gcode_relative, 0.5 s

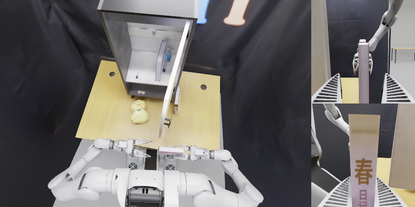R 169 -159 221, 6 97 -22, 100 -6 0, 48. L 178 5 263, -6 -100 -4, -100 6 -1, 89. Camera 51 -27 1420, 37 0 -93, 4 -100 1

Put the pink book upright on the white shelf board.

T1 G91 G1 X0.0 Y0.3 Z0.0 A0.0 B0.0 C0.0 S4.5
T2 G91 G1 X-1.8 Y-53.5 Z-10.1 A0.0 B0.0 C0.0 S89.7
